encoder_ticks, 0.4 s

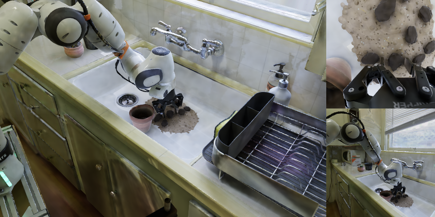R joints 5 49 -5 -97 10 156 101, 697 11 35, 15 2 -99, 94 -30 13, 48. Camera 91 -843 918, 43 64 -63, 83 -56 0
2109,2610,1995,943,2165,3824,3201,48

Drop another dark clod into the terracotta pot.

2100,2616,2003,955,2167,3818,3191,8
